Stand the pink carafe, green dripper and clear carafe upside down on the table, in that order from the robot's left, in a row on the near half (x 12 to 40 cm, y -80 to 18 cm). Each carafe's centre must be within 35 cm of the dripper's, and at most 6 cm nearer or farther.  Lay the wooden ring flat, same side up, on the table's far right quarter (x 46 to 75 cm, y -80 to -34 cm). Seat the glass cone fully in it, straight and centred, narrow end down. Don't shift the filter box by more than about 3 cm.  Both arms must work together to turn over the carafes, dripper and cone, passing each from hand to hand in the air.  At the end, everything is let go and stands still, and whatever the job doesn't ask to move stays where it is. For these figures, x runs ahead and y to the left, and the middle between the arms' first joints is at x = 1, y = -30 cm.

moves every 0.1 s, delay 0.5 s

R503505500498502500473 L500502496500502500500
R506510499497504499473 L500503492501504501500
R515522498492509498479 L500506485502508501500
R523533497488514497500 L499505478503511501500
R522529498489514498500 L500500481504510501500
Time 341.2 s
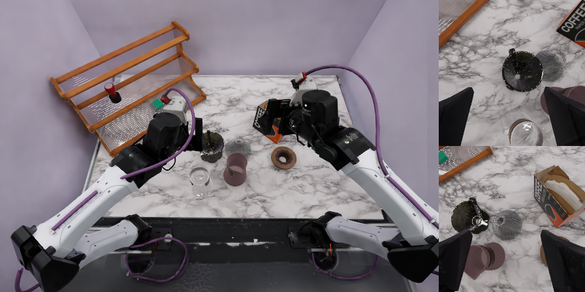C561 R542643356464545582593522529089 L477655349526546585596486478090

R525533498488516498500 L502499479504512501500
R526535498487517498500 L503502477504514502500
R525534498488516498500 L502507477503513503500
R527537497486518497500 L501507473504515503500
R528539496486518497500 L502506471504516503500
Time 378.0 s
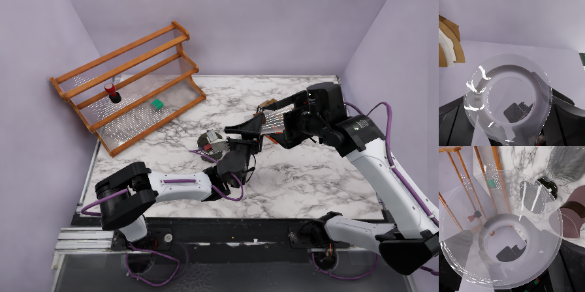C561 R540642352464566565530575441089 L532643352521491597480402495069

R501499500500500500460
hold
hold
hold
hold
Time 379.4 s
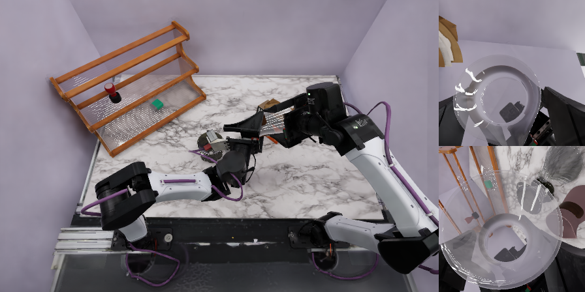C561 R541644352464568564530573439079 L532642352521490597479402494089

R499494501 L499503496
R499494500 L498503491
R499494500 L494504477
R499495500 L490504466
R503497500501500498490 L485501461500499501500
R508498500501501495490 L482497463500498500500
R521503499501502488490 L482499479500500505500
R533506498502502482490 L484504493500502511500
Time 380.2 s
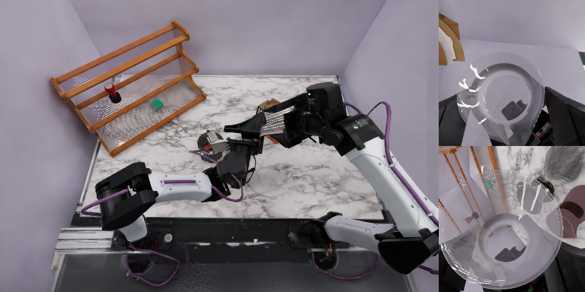C561 R541643352464568564530573439079 L533644350522491597480402495089

R544515496501503475490 L488510506500505518500
R550523494501504472490 L493517513499509523500
R540521494500503477490 L497518511499508520500
R540529494499503475490 L500521510498510522500
R542539494497504473490 L502523509498512524500
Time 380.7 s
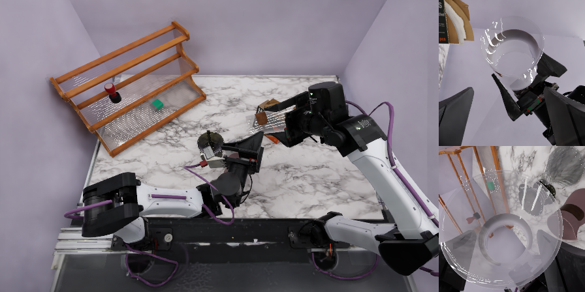C561 R542642352466567566532574442079 L531645336527493596484401497089

R536541494495504476490 L501519508498510520500
R539541495496505475490 L499515510499510520500
R541538496498505474490 L501511509499512520500
R536533496498505477490 L501506509500510516500
R539533498499505476490 L501501512500510517500
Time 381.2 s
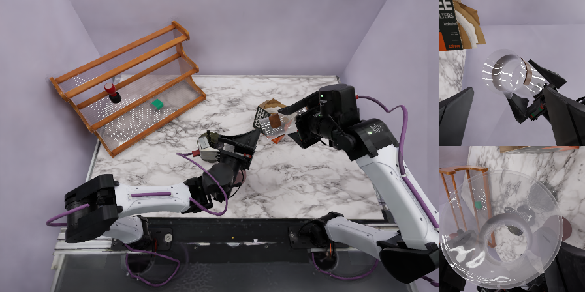C561 R554644352484567572547570446079 L528647339536500593502400499089

R541533500500505474490 L502499511500511518500
R535530500500505478490 L502496510501509514500
R539532498500505475490 L500497511501510516500
R540531499501506474490 L499501511501511518500
R536527499501505477490 L500498510501509514500
